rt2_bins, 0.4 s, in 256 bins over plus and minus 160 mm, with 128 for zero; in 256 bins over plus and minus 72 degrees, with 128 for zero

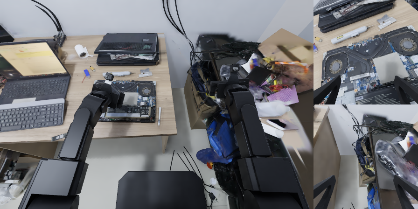R 614 -278 157, 85 -11 -51, -3 -99 15, 99. L 589 228 118, 75 -9 -65, -28 -94 -18, 88. Base. Camera 218 27 655, 50 0 -87, 0 -100 0

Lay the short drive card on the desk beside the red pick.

0 128 128 128 128 128 128 2 127 91 132 137 146 84 82 128 128 128
